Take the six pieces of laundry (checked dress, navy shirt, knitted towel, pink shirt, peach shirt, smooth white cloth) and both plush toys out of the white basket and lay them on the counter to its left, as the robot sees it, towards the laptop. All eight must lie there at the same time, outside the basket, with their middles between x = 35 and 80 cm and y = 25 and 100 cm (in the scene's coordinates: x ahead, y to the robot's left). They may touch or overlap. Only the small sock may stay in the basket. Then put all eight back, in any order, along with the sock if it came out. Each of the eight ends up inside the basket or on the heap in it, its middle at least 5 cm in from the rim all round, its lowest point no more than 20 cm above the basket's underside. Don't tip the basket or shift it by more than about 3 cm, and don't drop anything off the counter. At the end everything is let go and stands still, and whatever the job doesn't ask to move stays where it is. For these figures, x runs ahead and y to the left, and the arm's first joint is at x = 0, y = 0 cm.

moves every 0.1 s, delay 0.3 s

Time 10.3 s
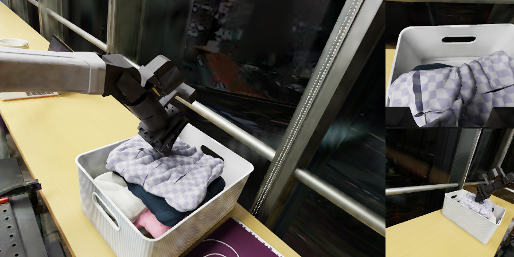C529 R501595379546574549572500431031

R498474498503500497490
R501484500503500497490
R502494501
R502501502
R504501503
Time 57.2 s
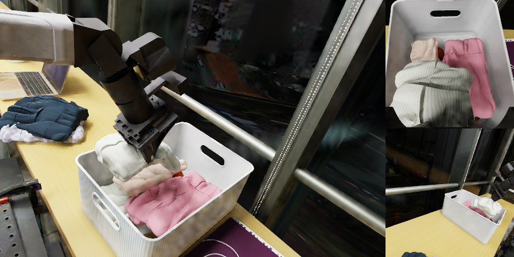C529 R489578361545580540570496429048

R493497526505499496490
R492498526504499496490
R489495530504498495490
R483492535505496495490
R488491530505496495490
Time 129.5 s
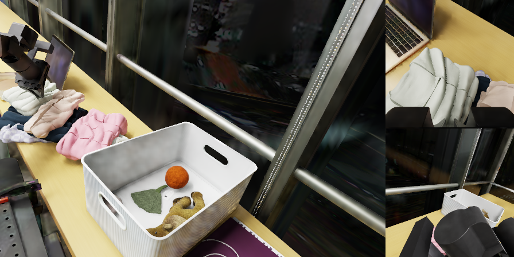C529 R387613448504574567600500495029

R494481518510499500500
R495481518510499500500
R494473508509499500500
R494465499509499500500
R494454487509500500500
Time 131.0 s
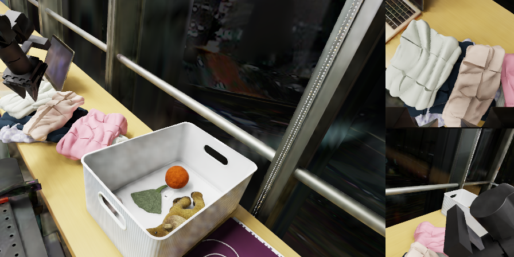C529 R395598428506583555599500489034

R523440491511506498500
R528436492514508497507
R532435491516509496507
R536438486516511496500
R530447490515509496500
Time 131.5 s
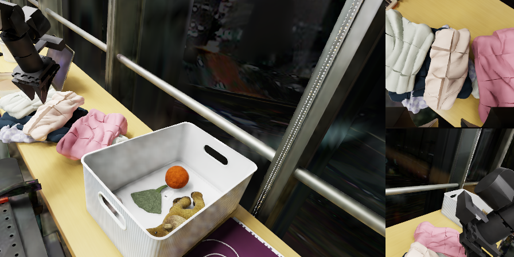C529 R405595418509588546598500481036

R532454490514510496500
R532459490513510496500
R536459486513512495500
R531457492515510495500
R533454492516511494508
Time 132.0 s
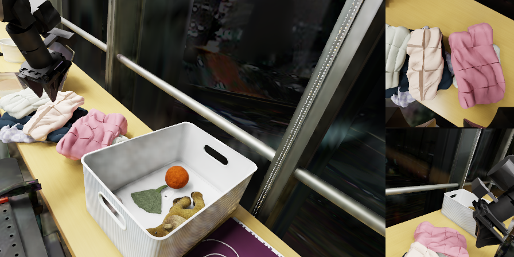C529 R416589409513588545596500471042

R535453492516511493508
R538453490516512493505
R534455495516511493500
R535456493515511493500
R535457491515511492500
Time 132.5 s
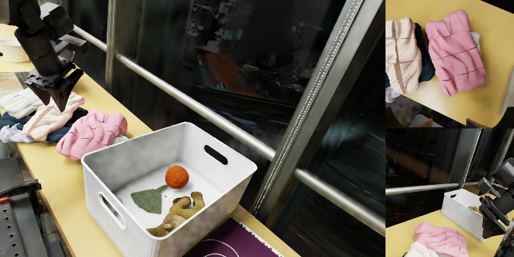C529 R427588399517589541592500461051

R538458486514512492500
R532459490514510492500
R535458490514511492508
R535458488513511492509
R538459484513512492505
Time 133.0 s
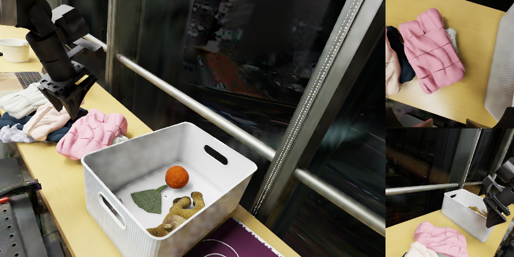C529 R439586390523589539586500450050

R532459488512510492500
R533457487512510491504
R533457486512510491500
R538455484512510490500
R534454489513509490500
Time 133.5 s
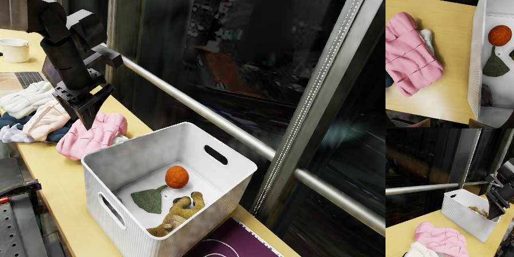C529 R450586381527590535580500440060

R537453489513509489500
R538453490512509488500
R542454487512509488500
R536458492511508489500
R536464490510508490508
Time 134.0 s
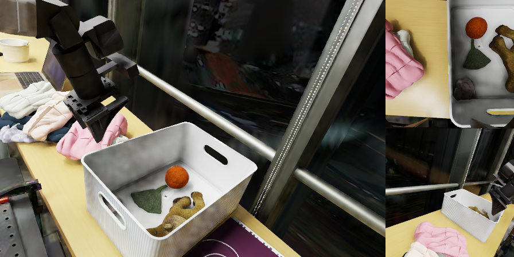C529 R460584370530590531572500430063

R534470492508507491508
R533474493507506492505
R533478494507506492500
R527480496506505492500
R524479499506504492500
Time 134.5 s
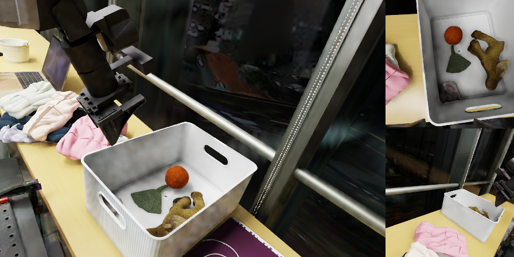C529 R471578362536588530564500423072

R522477503507503491500
R522476504507502491500
R521477503507503491500
R522477503507503491500
R522478503507503491500
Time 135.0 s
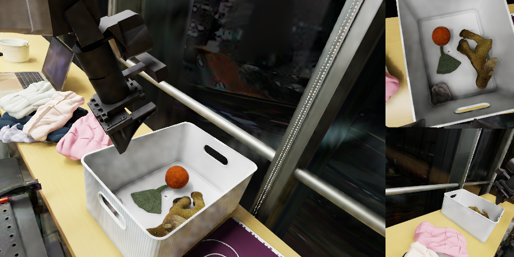C529 R476578358536589527559500420072

R522478503507503490500
R519478505507502490500
R517478507507501490500
R516478509507501490500
R515478509507500490500
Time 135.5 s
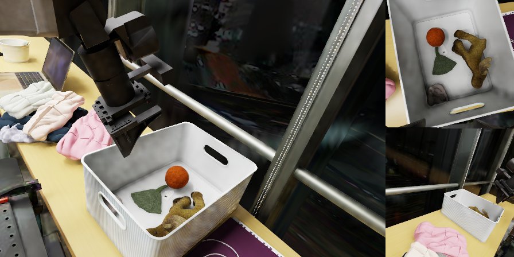C529 R479578355537589526557500418072

R515478509507500490500
R515478510507500490500
R515479509507501490500
R515480509507501491500
R513482508506501492500
R511484506505500493500
R507488505504500495500
R503493503502500497500
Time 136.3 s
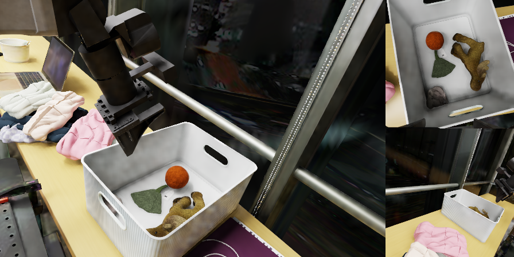C529 R481576356540587528557500418072

R500495501
R498495500
R497496499
R497496499
R497497499
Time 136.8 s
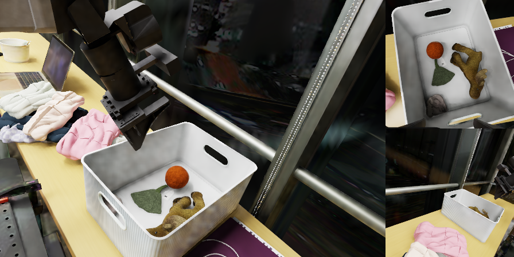C529 R483574358544584530557500418072

R498498499
R498500499
R498503500
R498503500
R498503500
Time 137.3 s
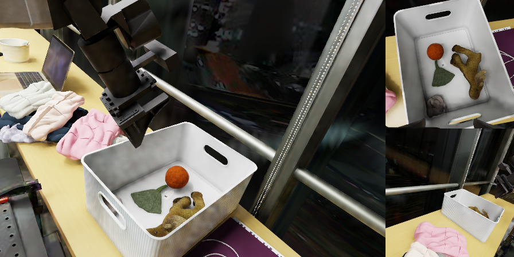C529 R483572358545584531557500418072

R499503500
R499503500
R498503500
R499503500
R499503499
R503515507500498500500
R508527514501497499500
R509529514501497499500
R513531519502496498490
R518531526503494496490
R520539531504493496500
R519551533503492497495
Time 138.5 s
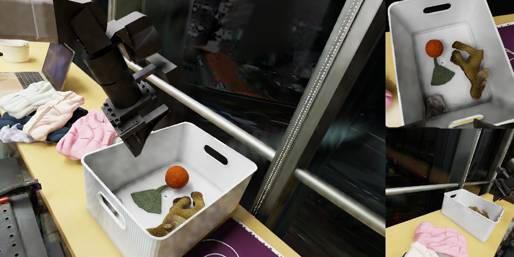C529 R484579358544585530557500418063

R519563532501492499492
R518566531501492500500
R519564532501492500495
R518560531502492499494
R518557531503492498500
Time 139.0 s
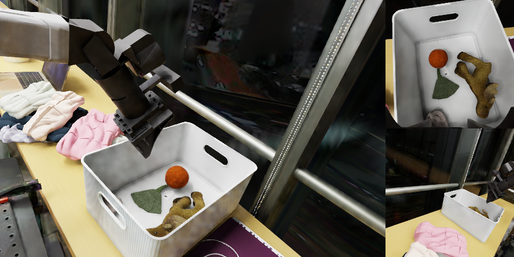C529 R490589367547581536562499421056

R517555532503491498495
R517556532503491498493
R517556532503492498500
R518554531503493497500
R518550531504493497500
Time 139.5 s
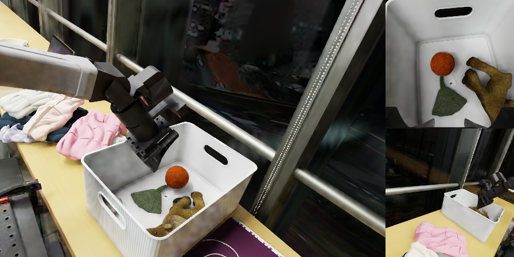C529 R496606375545580540567500425041

R516540527504494497500
R515539524503495497500
R513540521502496498500
R512541520502496499500
R509544518501496500500
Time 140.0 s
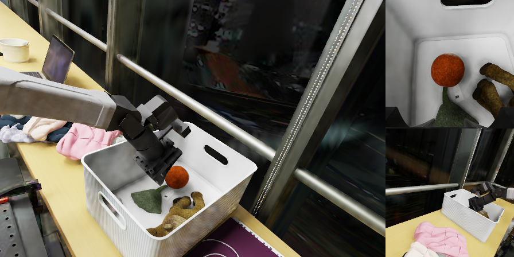C529 R501621382544578544570500429044

R504541513500497501500
R499537509500497501500
R497533507500497501500
R497532506
R496533505500497501460
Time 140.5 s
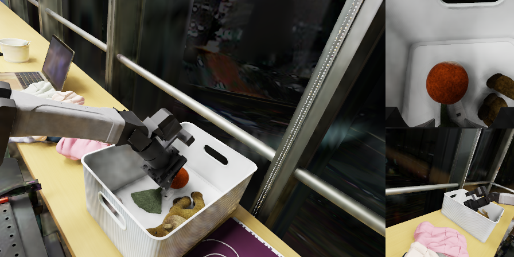C529 R505629386545577545571500429044

R494534503499497503460
R493532503498497503471
R493531503498497503493
R494531503498497503500
R494531503498497503500
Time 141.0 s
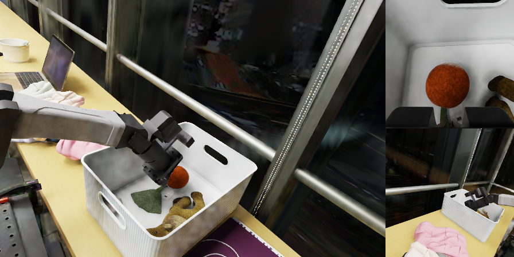C529 R506629387547575546571500429000

R494526502499498503500
R495506501
R494496499
R492482497
R489469495
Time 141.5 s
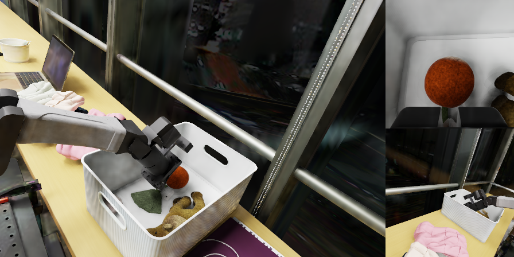C529 R505634387545577546572500430000

R487456492
R486444490
R488439491
R491437492
R493447492
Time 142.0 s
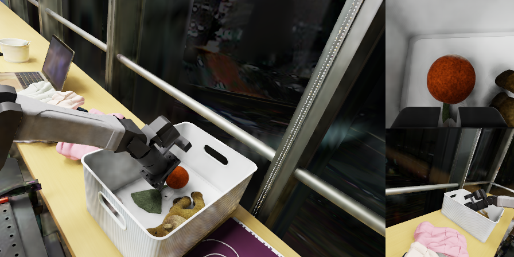C529 R503632386543578546572501431000

R493460492
R493470492
R492474492
R493474492
R494473493
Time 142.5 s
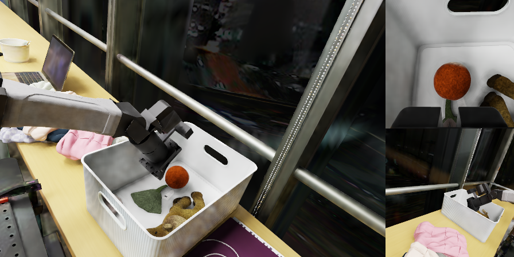C529 R503623386544577547573501431000

R496473494
R499474497
R502481499
R501491499
R500502499
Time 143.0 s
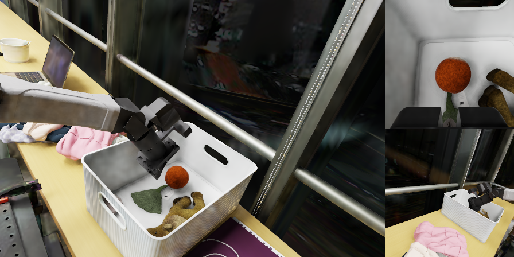C529 R501618385542578546573501431000

R499508499
R500507499
R500507499
R500506500
R500506500
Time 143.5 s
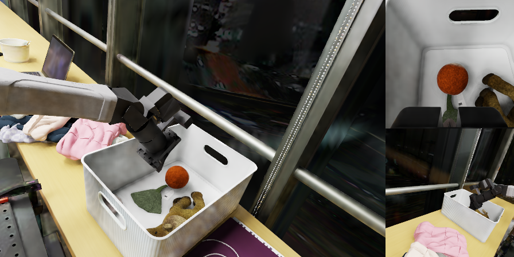C529 R501615385544577547573501431000

R500505500
R501505500
R501505500
R500505500
R500505500499500500537
R500505500499500500537
R501505499499501500529
R501505499499501500508
R501505499
R501504499
R501504499
R501504500
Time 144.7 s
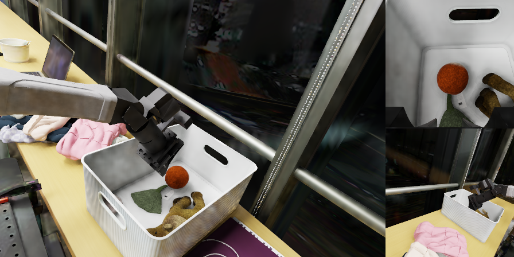C529 R501615385544577547573501431037

R503518503500500500500
R506531505501500499500
R507527506
R509531509502500497500
R512531512503500496500
R513523513504500495500
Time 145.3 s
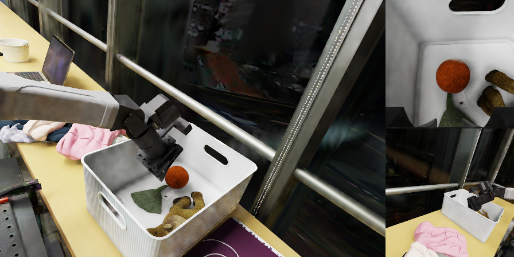C529 R500623385542579545573501431037

R513519513504500495500
R514512514504500495500
R514507514505500494500
R512510512504500495500
R508513509503500496500
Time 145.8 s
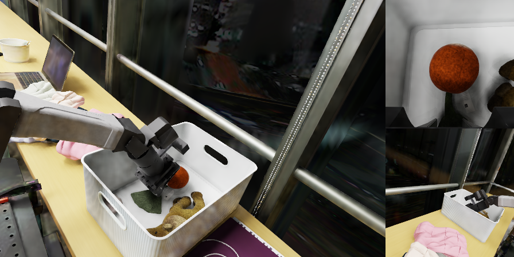C529 R502634385541580545573502431037

R507516509503500496500
R507516509503500497500
R506516508502500497500
R504516506502500498462
R503516506502500498463
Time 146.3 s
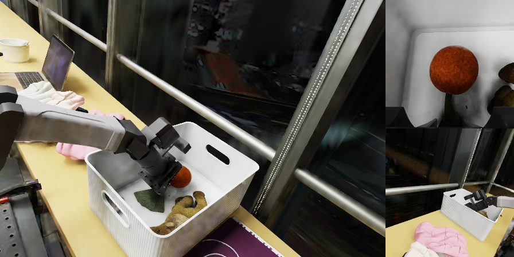C529 R504635387543577547573501431037

R500518505501499500476
R496519502
R495518501
R495517501
R495517501
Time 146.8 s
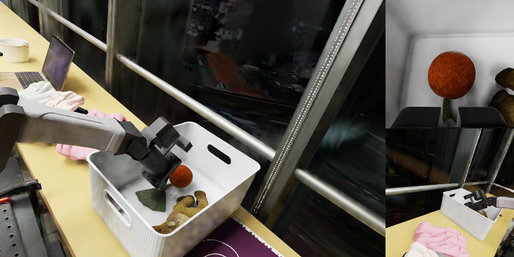C529 R506634388547575547572499431000

R494509500
R492500498
R490487496
R488473493
R486461491
R483448489499499503500
R484443489499499503500
R487437491
R494438497503499498500
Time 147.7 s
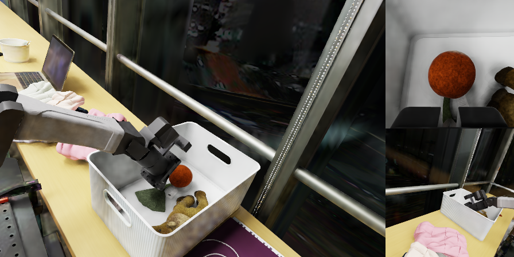C529 R504634387546576547572499431000

R498441500504499497500
R500446501504499496500
R500450501504499496500
R501450502504499496500
R502450502505500496500
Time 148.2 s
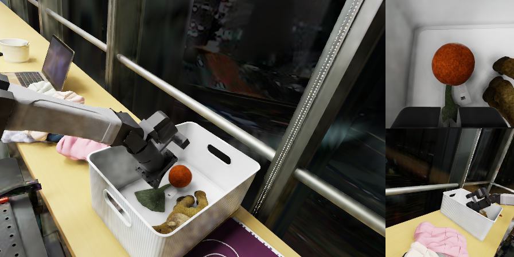C529 R501630384542579544572500431000

R503451503505500495500
R504455505505499495500
R503466504504499496500
R502481503503500498500
R500495501
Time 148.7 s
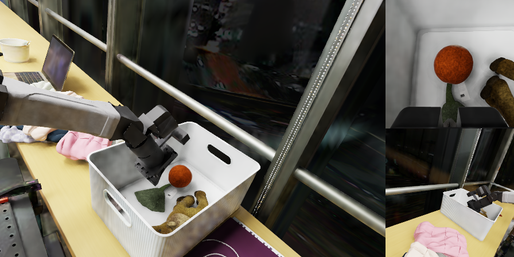C529 R501623384543578545572500431000

R499503500
R500504500
R500504500
R500504500
R500504500
R500503500
R500504500
R500503500
R500503500
R500503500
R492494490497502503500
R483484480495504505500
R471471467492506508500
R465454458490508508500
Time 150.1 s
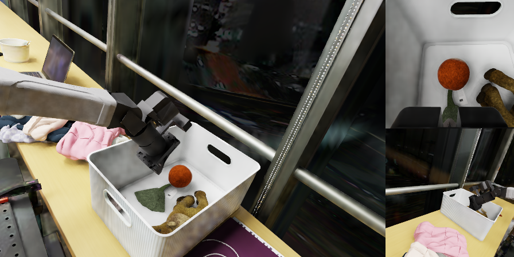C529 R501617385545576547572501431000

R465439455490509507500
R465436451490511507500
R464445448489511509500
R461457444487512511500
R469488451488510511500
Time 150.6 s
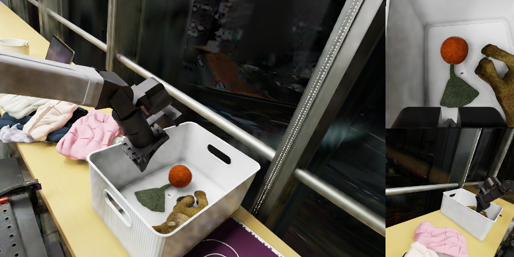C529 R488603374537584538568503427000

R478511460489508508500
R488529472492506505500
R496535482494504502500
R503524489498503497500
R509510495501502492500
